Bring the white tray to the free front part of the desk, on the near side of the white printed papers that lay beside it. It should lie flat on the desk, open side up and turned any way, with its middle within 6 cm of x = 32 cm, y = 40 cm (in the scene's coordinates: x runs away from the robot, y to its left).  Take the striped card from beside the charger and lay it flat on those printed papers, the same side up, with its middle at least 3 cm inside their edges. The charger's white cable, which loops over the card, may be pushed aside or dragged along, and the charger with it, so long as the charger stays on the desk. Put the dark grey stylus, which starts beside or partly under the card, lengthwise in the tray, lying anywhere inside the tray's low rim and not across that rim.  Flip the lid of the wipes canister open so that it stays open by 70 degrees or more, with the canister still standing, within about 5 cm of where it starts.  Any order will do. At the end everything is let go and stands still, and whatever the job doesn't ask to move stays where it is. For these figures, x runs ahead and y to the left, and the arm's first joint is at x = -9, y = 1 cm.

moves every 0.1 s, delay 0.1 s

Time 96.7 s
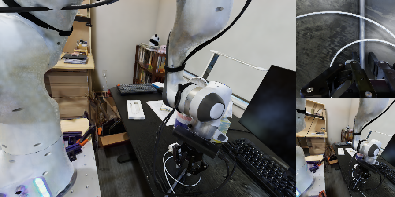C526 R544621336478594474423500564023e497462328

hold
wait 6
R499499500500500500478
R499499500500500500478
R499499500500500500481
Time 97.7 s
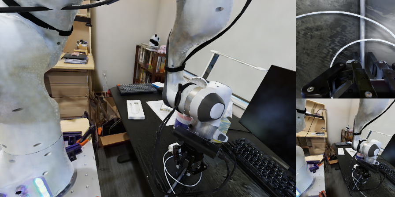C526 R544621336478594474423500564015e497462328

R498499500500500500491
R498499500500500500493
R498499500500500500493
R498499500500500500493
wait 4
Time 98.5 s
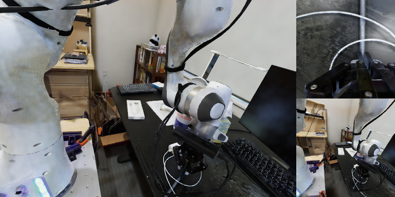C526 R544621336478594474423500564008e497461328

R500495500502504498493
R502491501503508496493
R504487502505514494493
R505485503506519492493
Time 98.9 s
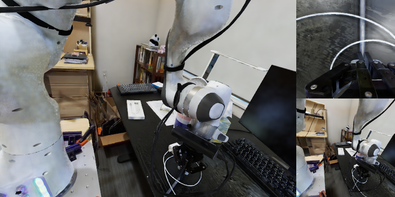C526 R544620335480595475426501567008e496460327

R505484504507522490493
R505483504508524490493
R504483504508524490493
R504482504508524490493
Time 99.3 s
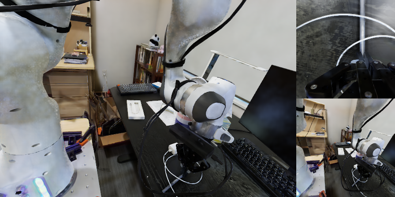C526 R546617336485598485441504581008e493457325

R504482504508524489493
R504482505508524489493
R505483505508524489493
R506482504508523489493
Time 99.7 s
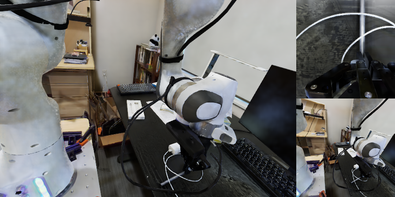C526 R548613336495600495462503593008e488454323

R511478505508517485493
R515474505507510481493
R518470505507505478493
R518468503506503476493
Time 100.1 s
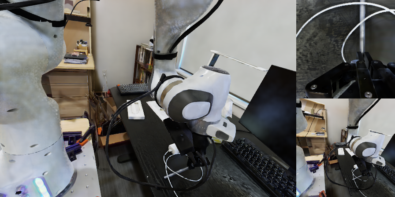C526 R552608338512599503477500597008e484451322

R519461502505502476493
R519456504504501476493
R511449507504501479493
R503444508503501482493
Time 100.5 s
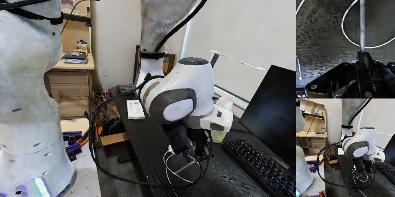C526 R557598339537593509478499598008e479448323

R491457510499498496493
R481471511495494508493
R473484515493492517493
R469490519492491521493
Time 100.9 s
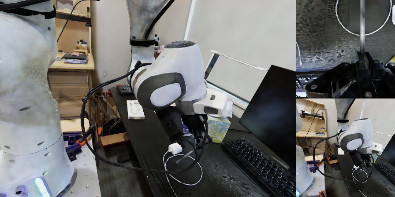C526 R554588343540591510476500597008e469443323

R469493519492491521493
R474495517493492519493
R479496517494494517493
R488496515496495512493
